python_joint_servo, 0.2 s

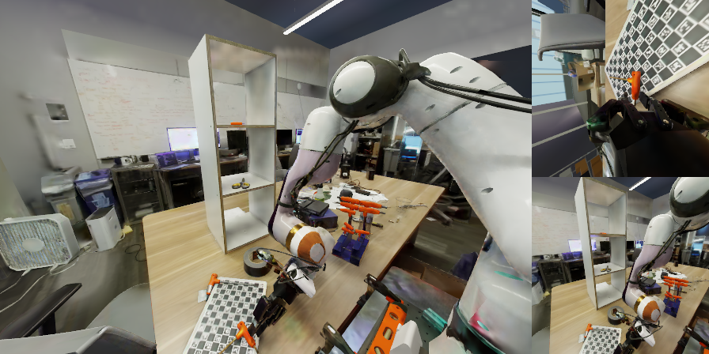R joints -1 41 16 -137 104 138 84, 362 263 51, 5 79 -61, 7 -61 -79, 30. Camera 74 430 602, 78 -56 -28, -58 -81 -1
arm.servo_j([-0.013, 0.723, 0.272, -2.393, 1.807, 2.408, 1.459])
arm.gripper.move(0.030)

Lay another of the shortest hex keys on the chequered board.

arm.servo_j([-0.013, 0.715, 0.273, -2.401, 1.802, 2.409, 1.463])
